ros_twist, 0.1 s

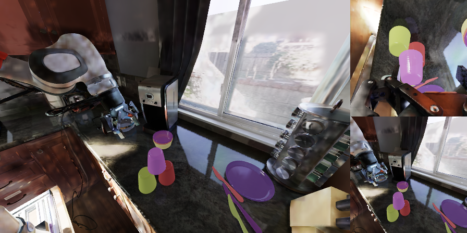R 397 -31 226, 16 -38 -91, 93 36 1, 88. Camera 218 -415 504, 67 57 -48, 65 -76 0

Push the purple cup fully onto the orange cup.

twist: {linear: {x: 0.002, y: -0.062, z: 0.006}, angular: {x: 0.00, y: 0.01, z: -0.18}}
gripper: {position: 0.088}
